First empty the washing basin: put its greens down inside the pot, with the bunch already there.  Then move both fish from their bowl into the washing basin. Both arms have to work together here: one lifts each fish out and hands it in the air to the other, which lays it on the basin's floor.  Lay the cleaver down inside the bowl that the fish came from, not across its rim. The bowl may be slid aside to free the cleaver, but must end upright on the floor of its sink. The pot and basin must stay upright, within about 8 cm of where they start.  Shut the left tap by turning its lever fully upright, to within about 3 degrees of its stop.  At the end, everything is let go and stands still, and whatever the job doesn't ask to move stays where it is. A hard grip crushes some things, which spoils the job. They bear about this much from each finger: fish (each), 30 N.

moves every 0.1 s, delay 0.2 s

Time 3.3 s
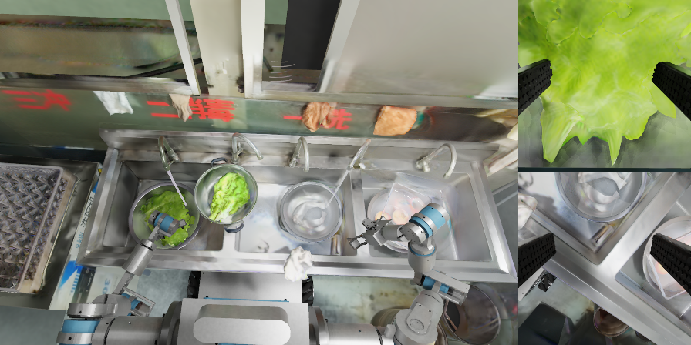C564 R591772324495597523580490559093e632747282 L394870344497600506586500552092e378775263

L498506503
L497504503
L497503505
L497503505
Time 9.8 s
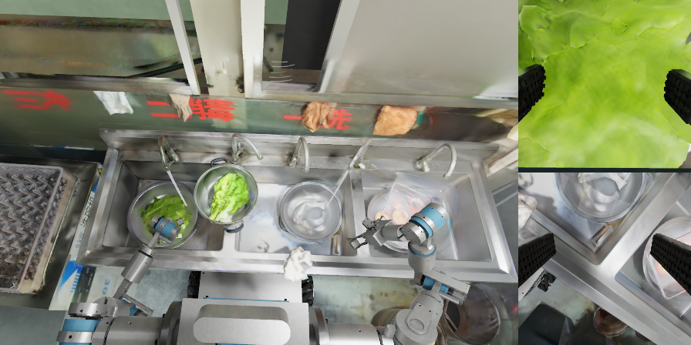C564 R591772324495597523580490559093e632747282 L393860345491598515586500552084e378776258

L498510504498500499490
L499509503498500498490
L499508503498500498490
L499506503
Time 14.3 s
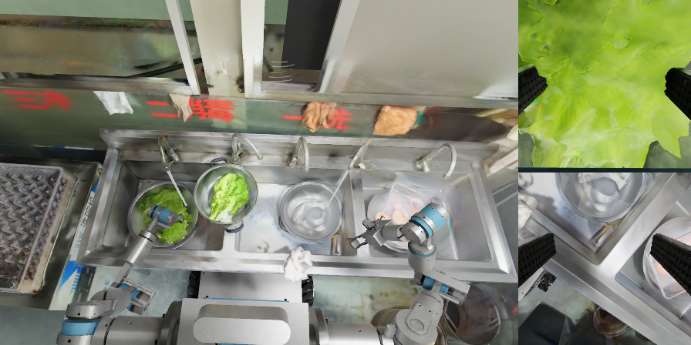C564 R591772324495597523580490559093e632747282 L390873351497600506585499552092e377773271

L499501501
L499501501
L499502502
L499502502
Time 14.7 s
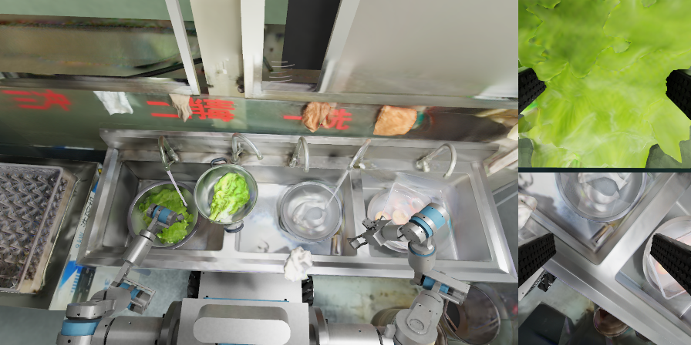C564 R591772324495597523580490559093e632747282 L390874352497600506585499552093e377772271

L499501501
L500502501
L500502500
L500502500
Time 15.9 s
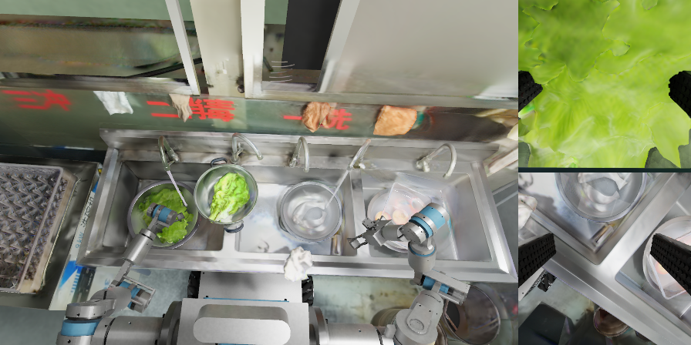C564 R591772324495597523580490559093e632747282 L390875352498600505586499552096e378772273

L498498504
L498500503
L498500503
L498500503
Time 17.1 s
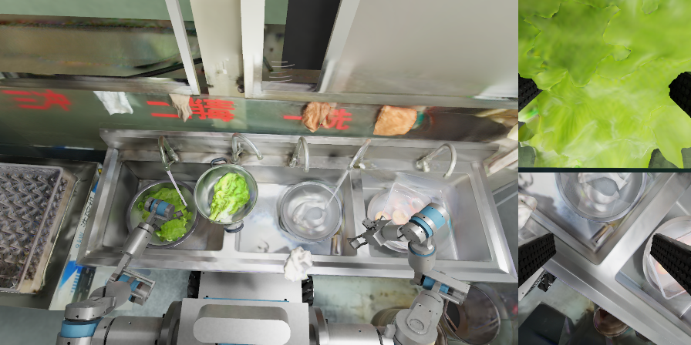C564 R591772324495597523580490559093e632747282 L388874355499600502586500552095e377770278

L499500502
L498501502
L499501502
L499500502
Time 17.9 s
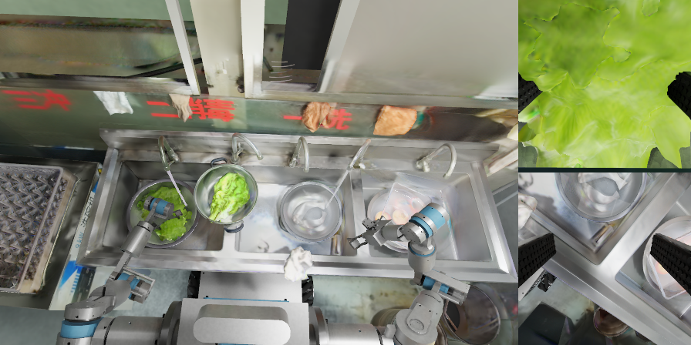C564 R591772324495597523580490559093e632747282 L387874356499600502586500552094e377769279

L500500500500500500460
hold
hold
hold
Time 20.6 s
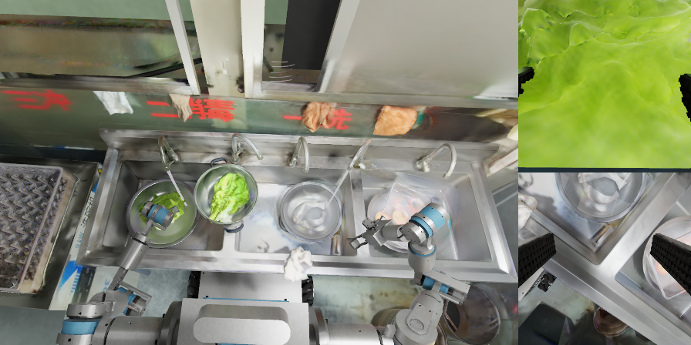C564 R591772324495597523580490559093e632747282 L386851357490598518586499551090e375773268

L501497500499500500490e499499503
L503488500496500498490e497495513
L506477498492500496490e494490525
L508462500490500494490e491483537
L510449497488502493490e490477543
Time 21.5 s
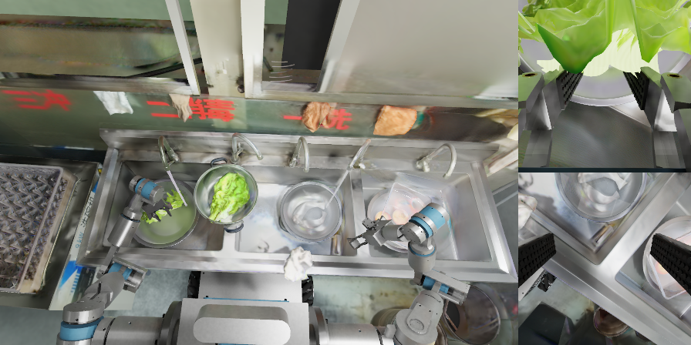C564 R591772324495597523580490559093e632747282 L392822352502600490589502546027e370762288

L502488488494502499493
L501486504
hold
hold
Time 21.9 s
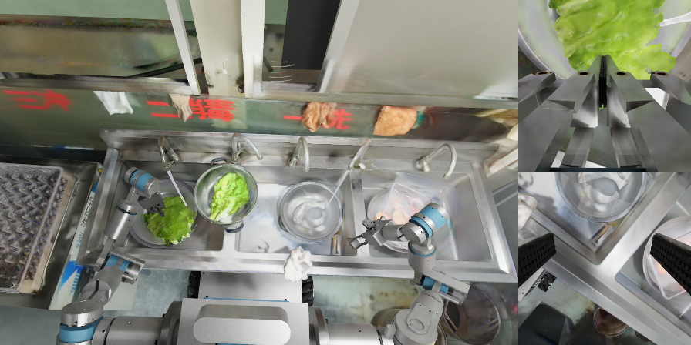C564 R591772324495597523580490559093e632747282 L391821353502600491588502547000e369759292

hold
hold
L502505497500501500540
L504510495500501500540
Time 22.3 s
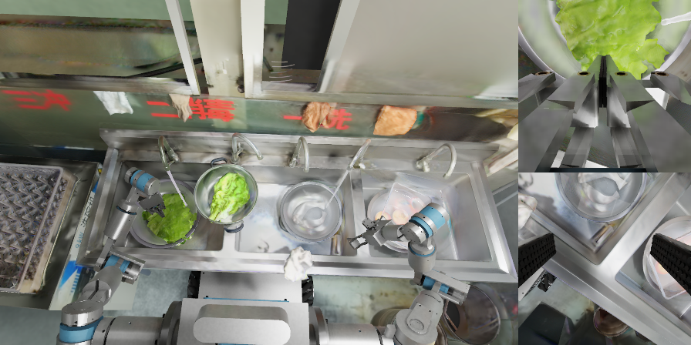C564 R591772324495597523580490559093e632747282 L391821353502600491588502547000e369759292

L505512494500500500540
L506512494500500500540
L506513494500500500540
L505512494500500500540
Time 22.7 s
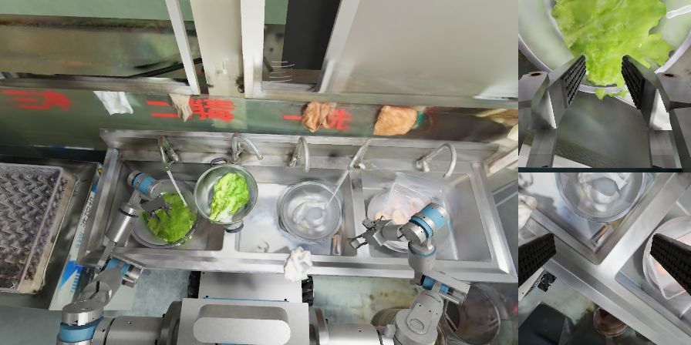C564 R591772324495597523580490559093e632747282 L393826350502600490589503546052e369761290

L505512493500500500526
L504508496500500500514
L504508496500498499505
L505510495501496499500
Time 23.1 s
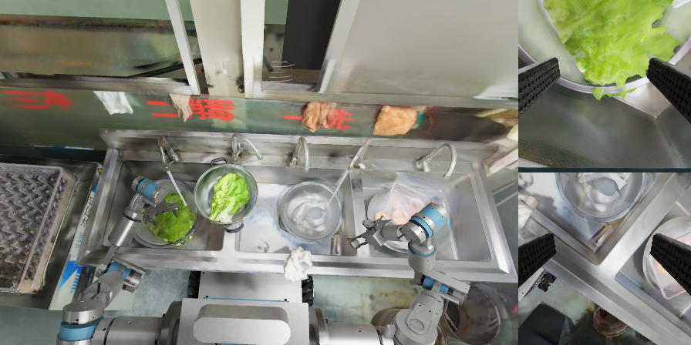C564 R591772324495597523580490559093e632747282 L395830348502600490589503546091e370763286

L505512493501496500500
L505513494501497500500
L506513494500497500500
L505512494500496500500
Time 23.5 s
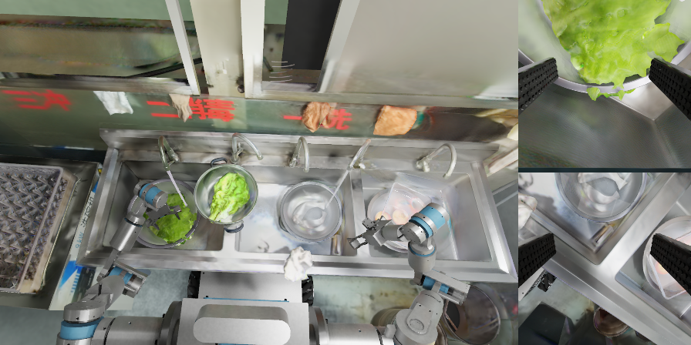C564 R591772324495597523580490559093e632747282 L397835346503600492586502550092e371766283

L505511494501497500500
L504508495501498500500
L504508496500498499500
L503508496500497499500
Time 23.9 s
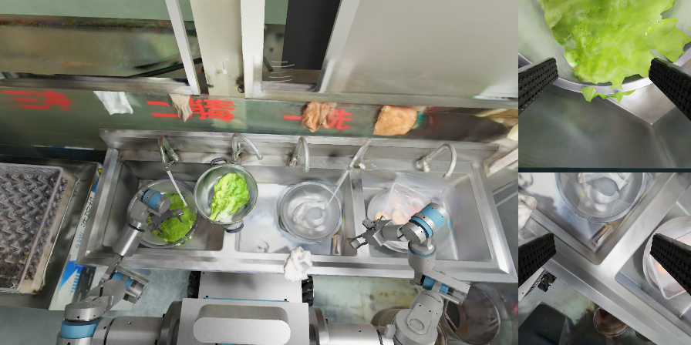C564 R591772324495597523580490559093e632747282 L399839343503600493584501554092e372768279

L503508496
L503507496501498500500
L503506497
L503506497500498500500
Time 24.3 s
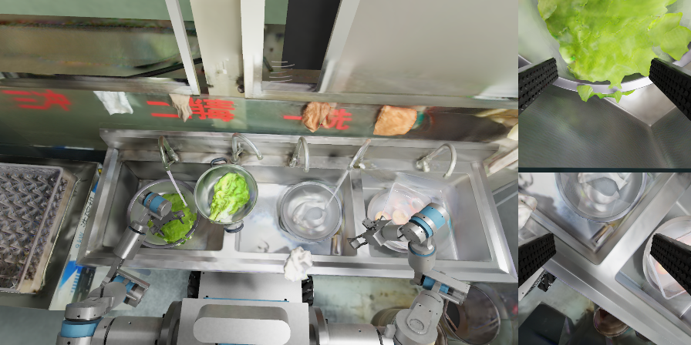C564 R591772324495597523580490559093e632747282 L400842342504600494582500557092e373769277

L502505498
L502504498
L502504498500499500500
L502504498501498500500
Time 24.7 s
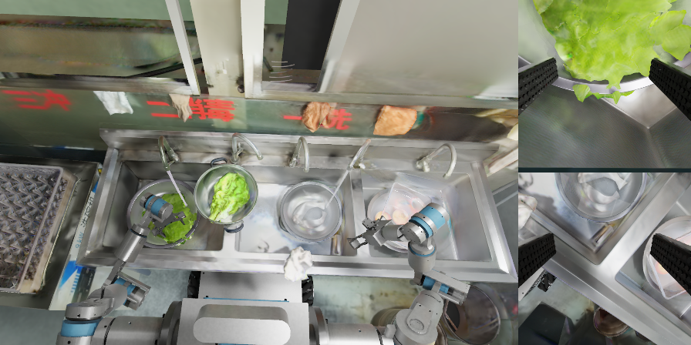C564 R591772324495597523580490559093e632747282 L401844341505600494581500559092e374770275

L502504498
L501503498
L501502499500499500500
L501503499
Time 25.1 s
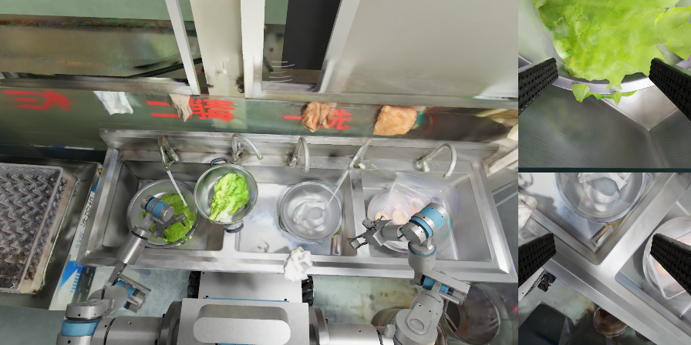C564 R591772324495597523580490559093e632747282 L401846340504600495580500560092e374771273

L501503499
L501502499
L501502499500499500500
L501502499
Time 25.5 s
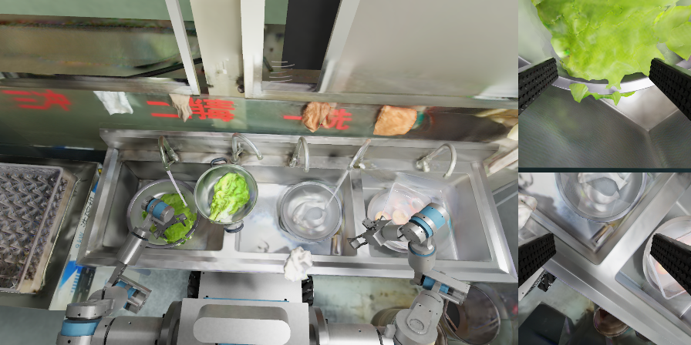C564 R591772324495597523580490559093e632747282 L402847340505600495580499561092e374771273

L501502499
L501502499
L501502499500499500500
L501502499
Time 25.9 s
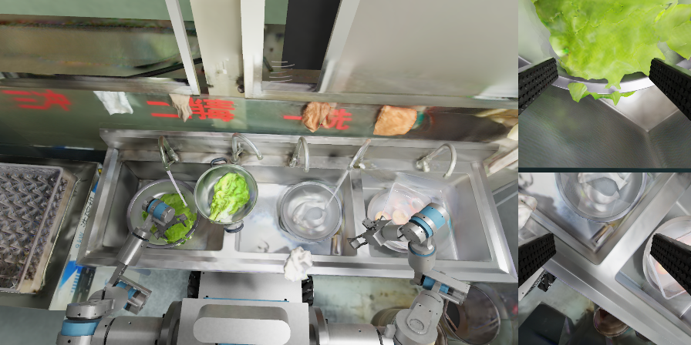C564 R591772324495597523580490559093e632747282 L402847340505600495579499561092e375772272

L501502499
L501502499500499500500
hold
hold
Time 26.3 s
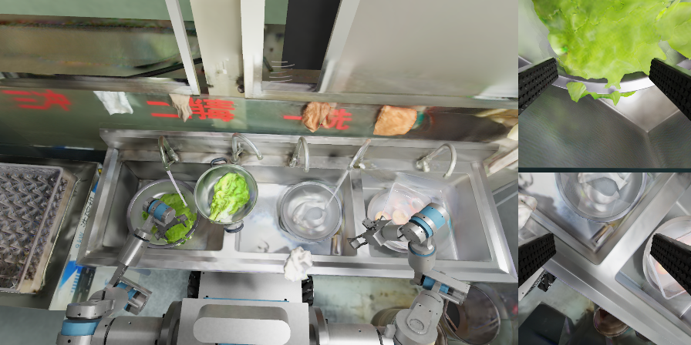C564 R591772324495597523580490559093e632747282 L403848339505600495578499562092e375772272

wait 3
L500506501499499499500
L500512503499498498500
L500513503498498498500
L500513503498498498500
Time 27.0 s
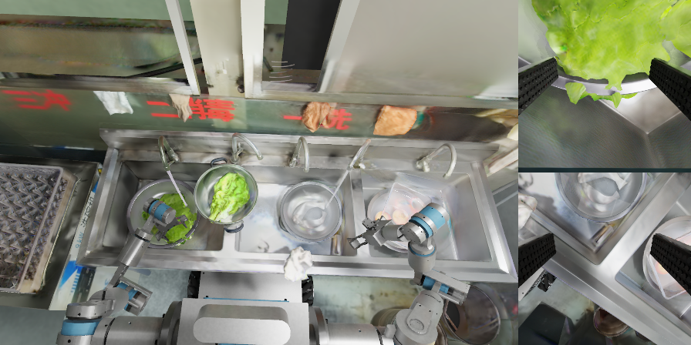C564 R591772324495597523580490559093e632747282 L403851339506600494577499564092e375772272

L500513504498498498500
L500514503498498498500
L500512504
L498511504498499499500
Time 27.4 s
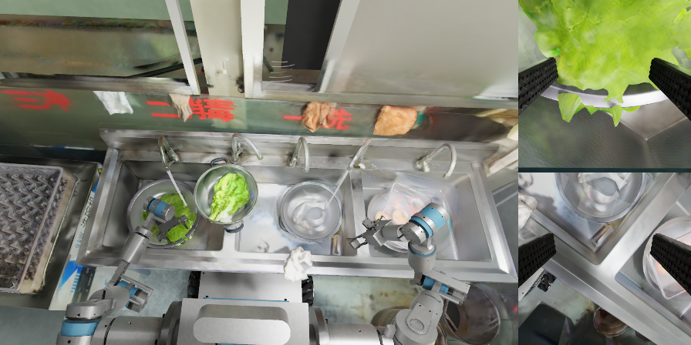C564 R591772324495597523580490559093e632747282 L403858339509599490575500566092e376771273

L495512505498499498500
L495511507
L495511506499500499500
L497506503
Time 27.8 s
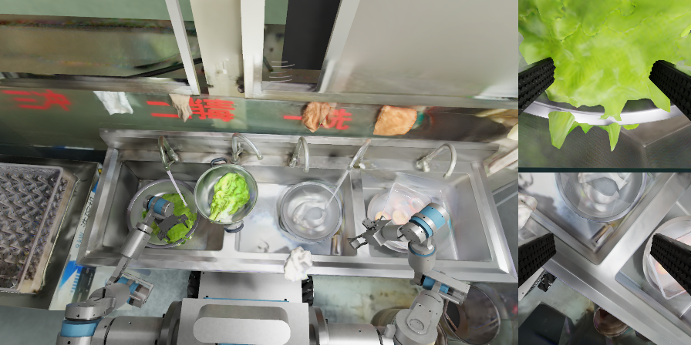C564 R591772324495597523580490559093e632747282 L402863341511599489574499567092e376770276

L496506505
L495510506
L494510507
L495506505
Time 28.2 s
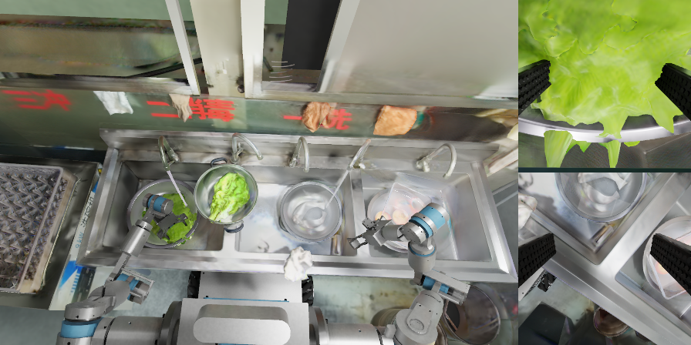C564 R591772324495597523580490559093e632747282 L401866343512598488575499566092e376769279

L496505504
L495506505502500502500
L495507506502500502500
L495507505502500502500
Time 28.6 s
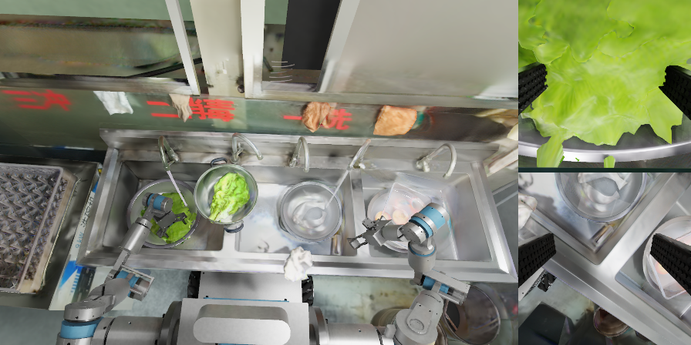C564 R591772324495597523580490559093e632747282 L398869346511599489574499567092e376768281

L496505504
L496504504502500502500
L496503504
L496503503501500501500
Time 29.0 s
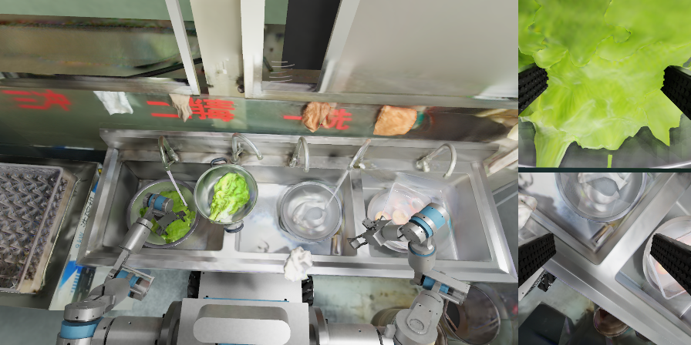C564 R591772324495597523580490559093e632747282 L396871349508599492574499567092e376768281

L496502504502500502500
L497502503
L497502502501501501500
L497502503
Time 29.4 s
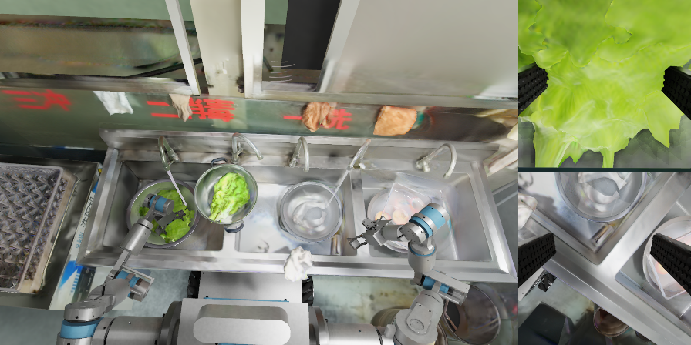C564 R591772324495597523580490559093e632747282 L395872350507600494574499567092e376768280

L498501502501500501500
L499500502
L498501503
L498501502
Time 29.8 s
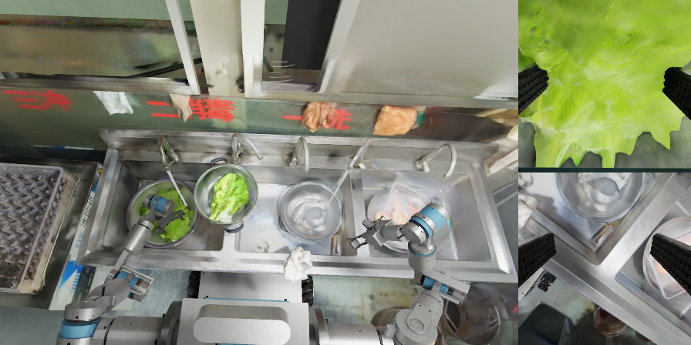C564 R591772324495597523580490559093e632747282 L394872351505600496575499567092e376768280

L498501502501500501500
L499501502
L498501501
L498501501
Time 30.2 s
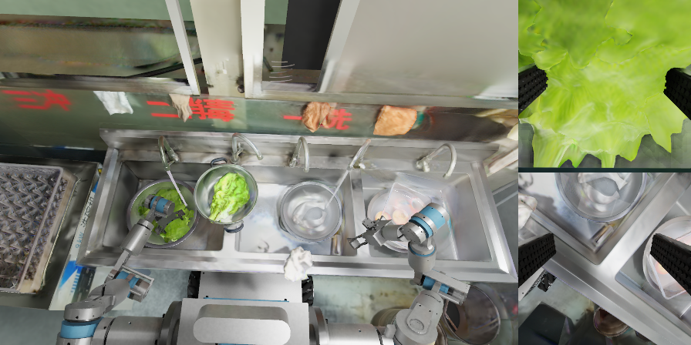C564 R591772324495597523580490559093e632747282 L394873352505600496575499567092e376768280

L499501502501500501500
L498501502
L498501502
L499500502
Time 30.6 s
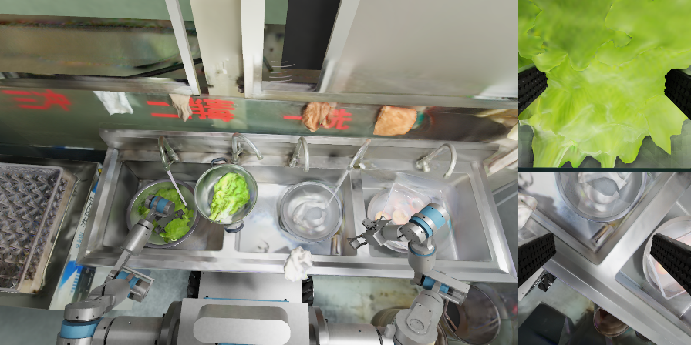C564 R591772324495597523580490559093e632747282 L393873353504600497575499567092e376768280

L499500502
L498501501501500501500
L499501500501500501460
L500500500500500500460
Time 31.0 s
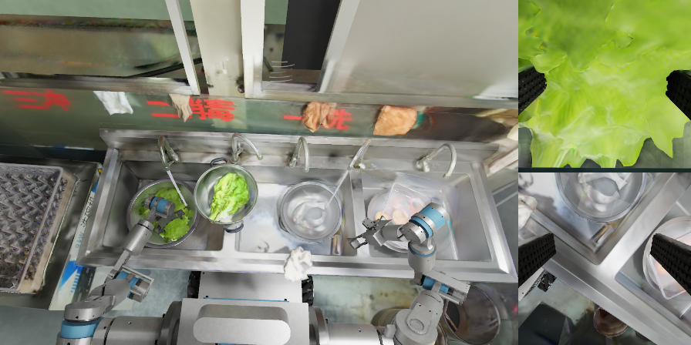C564 R591772324495597523580490559093e632747282 L392874353503600497574499567092e376768280

L500500500500500500460
L499500500500500500460
L500500500500500500460
hold
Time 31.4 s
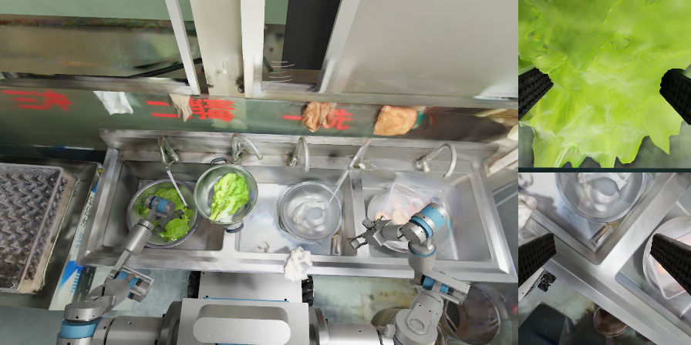C564 R591772324495597523580490559093e632747282 L392873354503600498574499567086e376768280

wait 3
L501494500497497497490
L501489500494495493490
L501487500493493492490
L501485502493493493490
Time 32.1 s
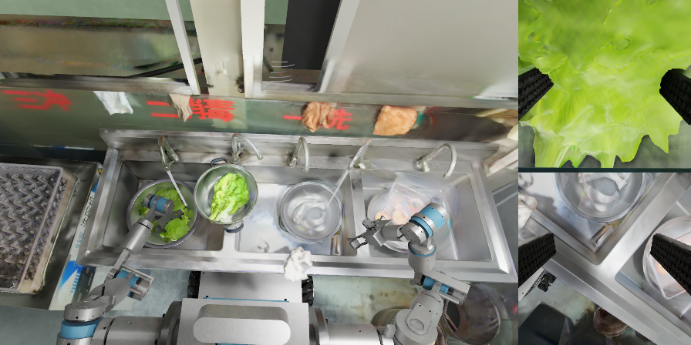C564 R591772324495597523580490559093e632747282 L393872352508599493572499569086e376767283

L502487502494492493490
L502489503495489492490
L502490502495488492490
L502489502495488493490
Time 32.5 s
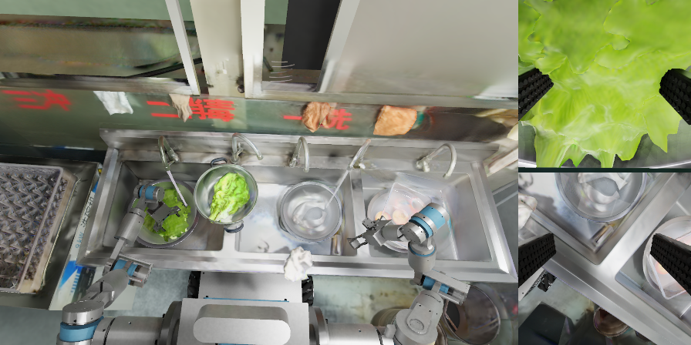C564 R591772324495597523580490559093e632747282 L394867352520597486563498578086e375762290

L503489502495488493490
L503489503495488493490
L502489503496488492490
L502489503497487491490
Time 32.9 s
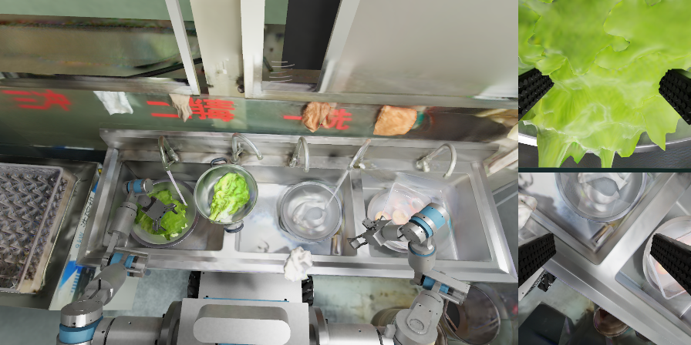C564 R591772324495597523580490559093e632747282 L395863353533593483548499588086e373759294

L502489502497486491490
L503489502497487491490
L502490502497487491490
L502489502497486491490
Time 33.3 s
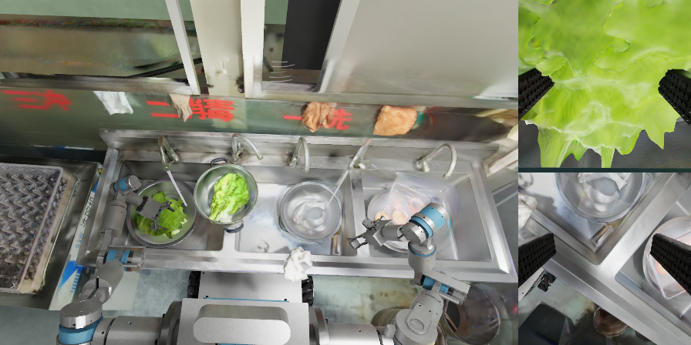C564 R591772324495597523580490559093e632747282 L396858354548587486530498595086e370757295

L502489502498487491490
L502490502500488490490
L502491501500488490490
L502490501499487490490
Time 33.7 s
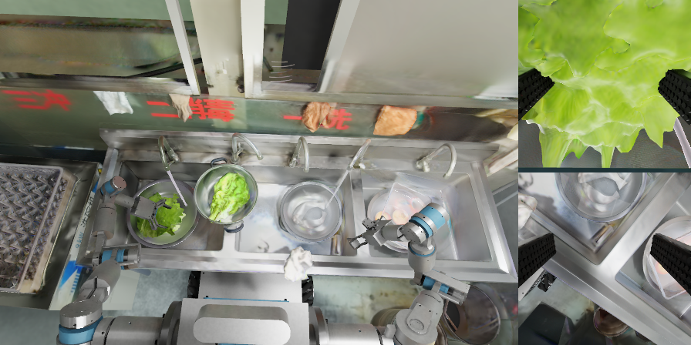C564 R591772324495597523580490559093e632747282 L397853356562579495511497599086e367757292

L503490501499487490490
L502490501500488490490
L501488500500493495490
L500487500
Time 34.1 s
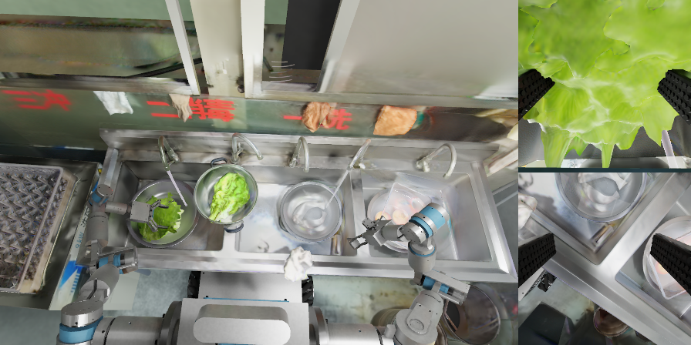C564 R591772324495597523580490559093e632747282 L398849357572569507492498600086e366760287

L500487499
L501486499
L500488499
L500494500
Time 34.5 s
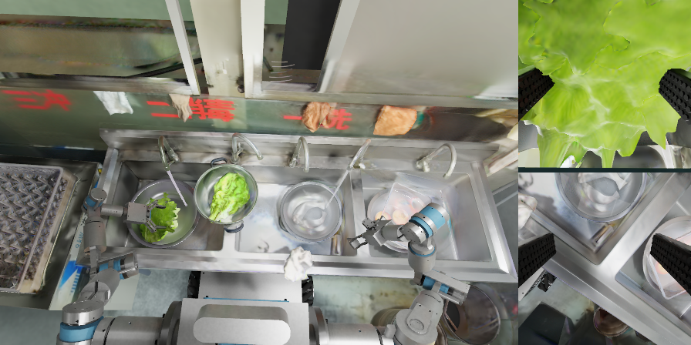C564 R591772324495597523580490559093e632747282 L397843357572568508490498600085e366762283

hold
hold
hold
L505485503499500497490e498497503
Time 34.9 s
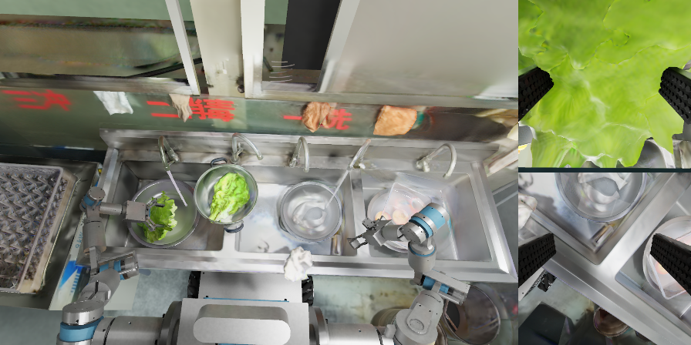C564 R591772324495597523580490559093e632747282 L397842357572568508490498600085e366762283

L517446508498502491490e493493508
L528405505498506486490e489488512
L530382491498512486490e486484515
L525386471497517489490e485483515
L515412463497517493490e487484513
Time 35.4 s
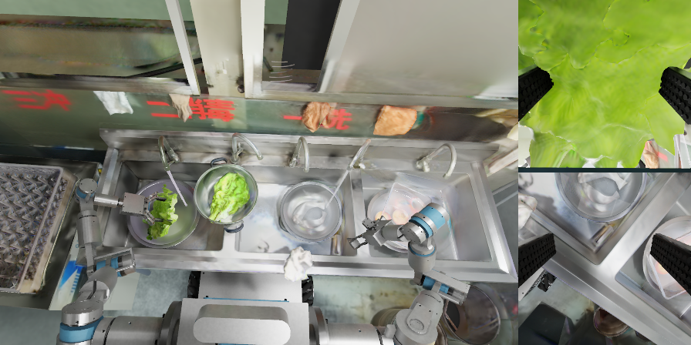C564 R591772324495597523580490559093e632747282 L408807355584555498499506600085e363759286

L506446471498512497490e491489509
L501480487499505500490e496495504
L500496498
hold
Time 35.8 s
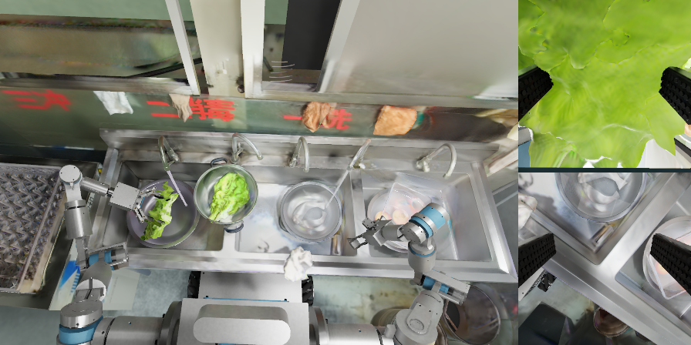C564 R591772324495597523580490559093e632747282 L411782343585549481517509598085e359754291

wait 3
L515483508501502499490e506494512
L546444523503506498490e519481536
L567414529506510498490e529467553
L555426519506509499490e524468543
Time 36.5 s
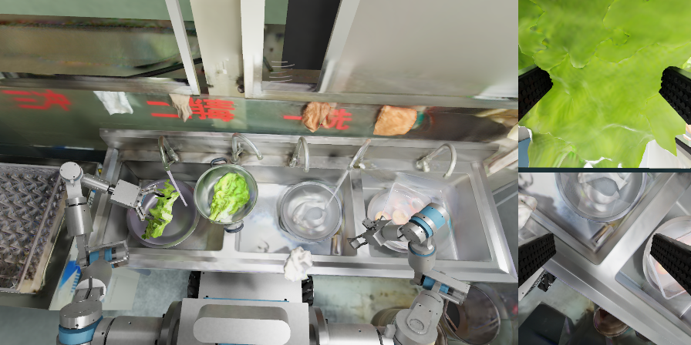C564 R591772324495597523580490559093e632747282 L420772348584549478520509598085e362750296

L524465507504504500490e511485518
L504492501
hold
hold
